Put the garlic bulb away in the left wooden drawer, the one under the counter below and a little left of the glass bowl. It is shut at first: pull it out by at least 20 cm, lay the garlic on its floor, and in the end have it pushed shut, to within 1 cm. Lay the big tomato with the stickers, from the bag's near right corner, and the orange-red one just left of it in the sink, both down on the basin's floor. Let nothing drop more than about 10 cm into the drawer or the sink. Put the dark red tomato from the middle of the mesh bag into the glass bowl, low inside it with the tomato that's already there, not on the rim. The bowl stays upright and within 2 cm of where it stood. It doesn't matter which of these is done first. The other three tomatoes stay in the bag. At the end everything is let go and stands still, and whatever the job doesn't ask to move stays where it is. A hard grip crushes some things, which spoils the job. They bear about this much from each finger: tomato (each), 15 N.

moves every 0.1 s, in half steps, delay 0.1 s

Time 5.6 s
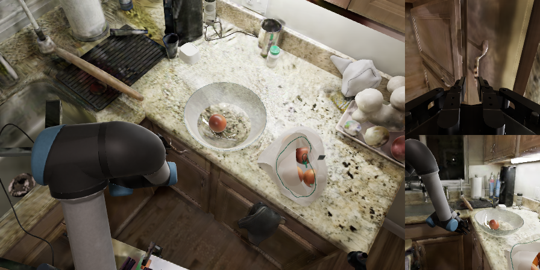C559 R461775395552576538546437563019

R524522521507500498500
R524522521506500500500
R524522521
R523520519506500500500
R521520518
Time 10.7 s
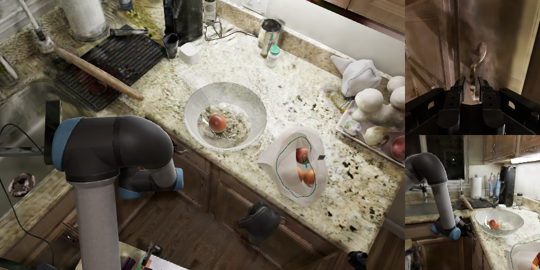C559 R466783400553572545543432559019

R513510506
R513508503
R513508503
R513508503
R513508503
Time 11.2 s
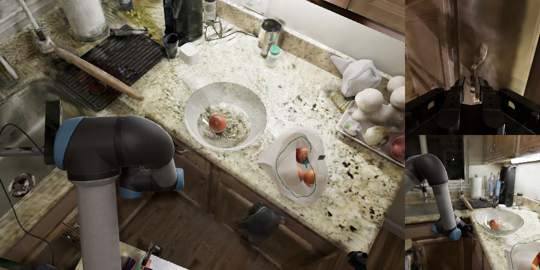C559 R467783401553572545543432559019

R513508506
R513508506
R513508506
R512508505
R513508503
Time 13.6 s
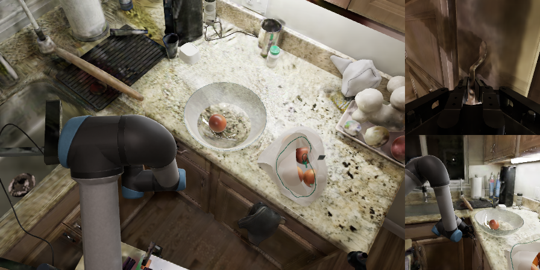C559 R469785402553572545543432559009

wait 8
R495498488
R487498478
R479498469
R474498462
R471498457
R470498456
R471498454
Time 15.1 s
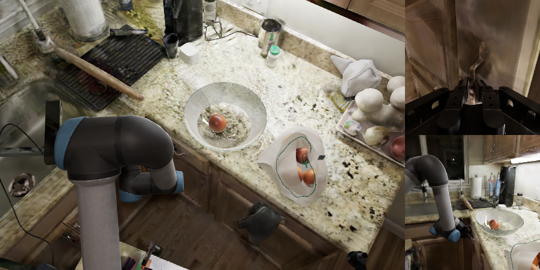C559 R466785398552572545544432559009

R469498453
R469498453
R469498453
R469498453
R469498453
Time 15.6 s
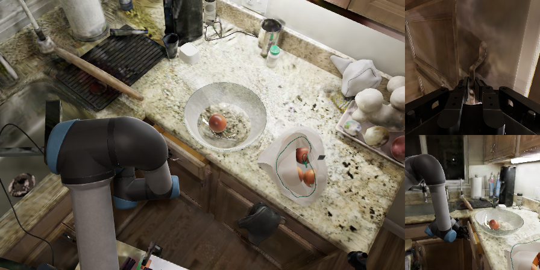C559 R461785392552572545544432559009

R469498453
R469498453
R469498453
R469498453
R469498453
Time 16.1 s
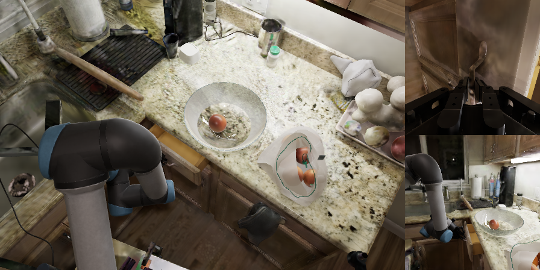C559 R457785386552572545544432559009

R469498453
R469498453
R469498453
R469498453
R469498453
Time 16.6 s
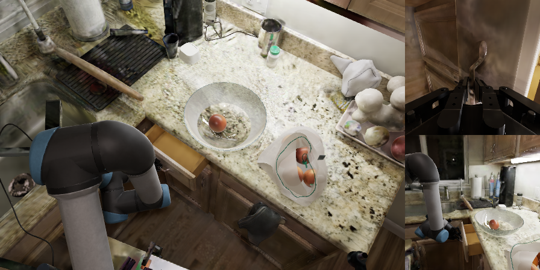C559 R453785380552572545544432558009

R469498453
R469498453
R469498453
R469498453
R469498453
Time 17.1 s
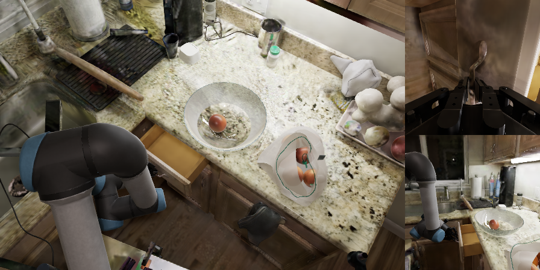C559 R448785374552572545544432558009

R469498453
R469498453
R469498453
R469498453
R469498453
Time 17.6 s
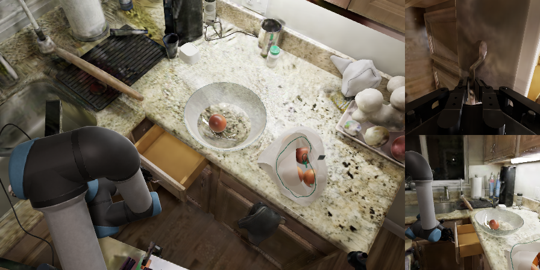C559 R444785369552572545544432558009

R469498453
R469498453
R469498453
R469498453
R469498453
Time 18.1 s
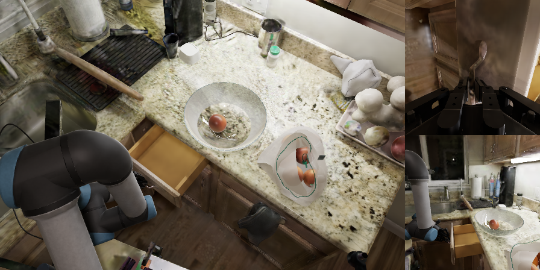C559 R439785363552572545544432558009

R471498454
R476498464498498499514
R484498473498498499510
R490498481498498499510
R495498488498498499510
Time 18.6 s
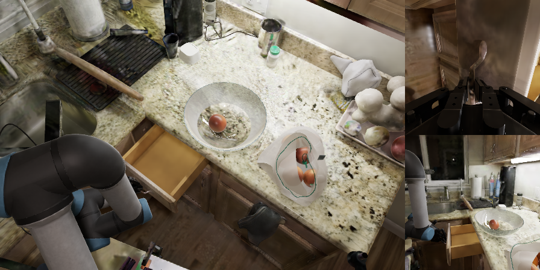C559 R436785358552573545544432558012

R495498490
R494498495
R494498495
R494498498
hold
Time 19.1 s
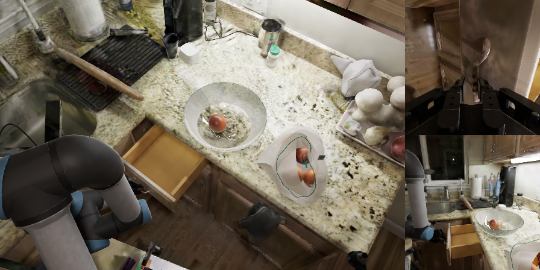C559 R436785356553572544544432559019

hold
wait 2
R494492495
R488484490
R482478484
R480476480500502500540
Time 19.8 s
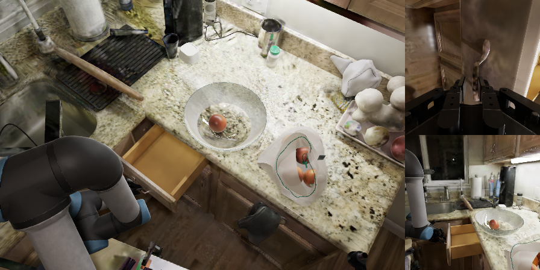C559 R434784356552572545543432559019

R480480480500502500540
R483482480500502500540
R484486481500500500540
R486488483501500498535
R487490484501500498521
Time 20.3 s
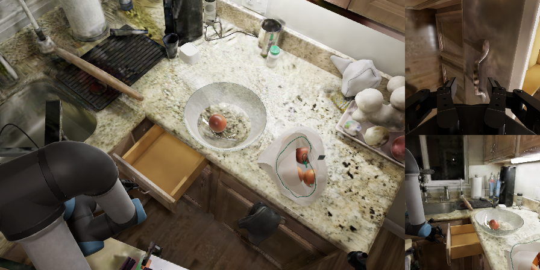C559 R431781353552573544544432559053

R489490485501500498507
R489490488500500500507
R491492489
R492492491
R494494492
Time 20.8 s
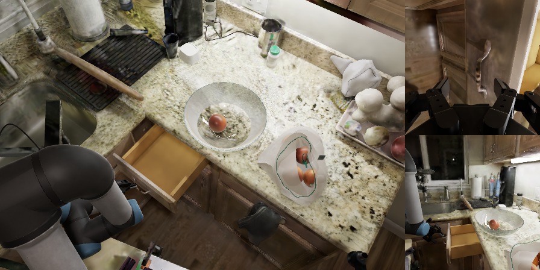C559 R429780351553572545543432559066

R494494492
R495494493
R495496493
R495496493
R497496495
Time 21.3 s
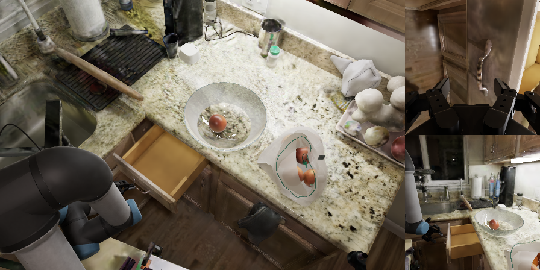C559 R428779350552573545544432559066

R497496495
R497496495
R497496495
R497496495
R497496495
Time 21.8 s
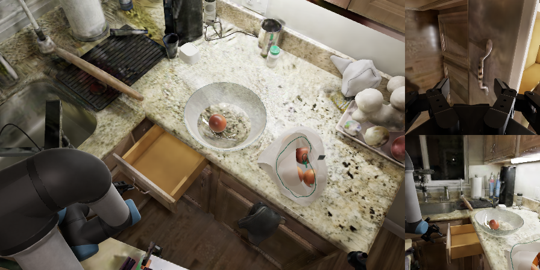C559 R428778349552573545544432559066

R497496495
R497496495
R498496496
hold
hold
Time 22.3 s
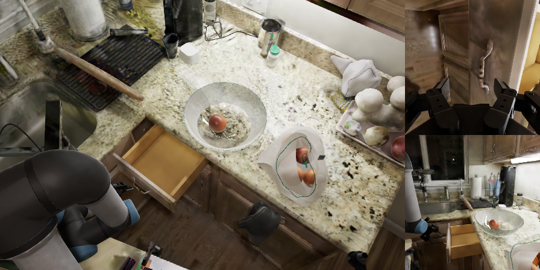C559 R427778348552573545544432559066

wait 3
R503494503502502501500
R509480508503510508500
R517456514507520519500
R528428519511532530500
R543400521515544544500
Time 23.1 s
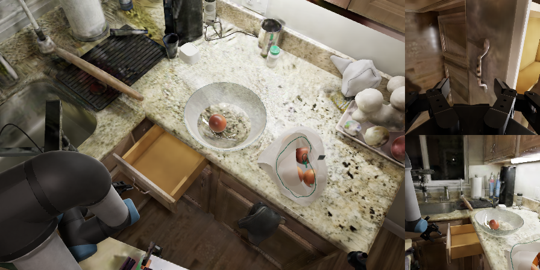C559 R427775348552573544547433557066

R553376519520556554500
R565358510525564563500
R572348501527572570500
R576344488530576573500
R576346475531578574500
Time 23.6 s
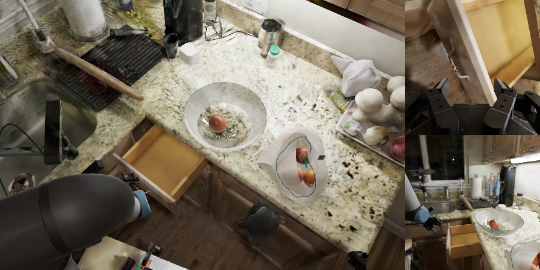C559 R434757350541582539578446532066

R570356465531576574500
R563370457530574570500
R553388453529568564500
R545406454526560556500
R534428460522548545500
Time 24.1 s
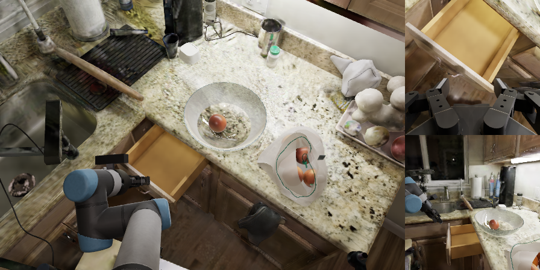C559 R444735345524588540597477492066

R524450468515536534500
R517470480510524522500
R512484489505514512500
R507492495502508507500
R506498500
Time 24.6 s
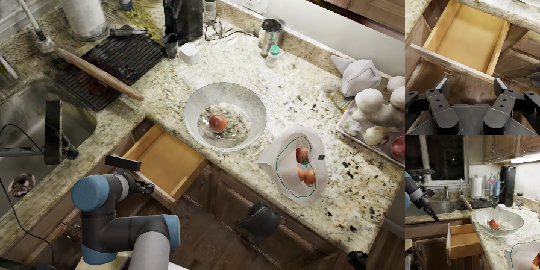C559 R447728341517588544596495474066

R506500500
R504500501
R504500501
hold
hold
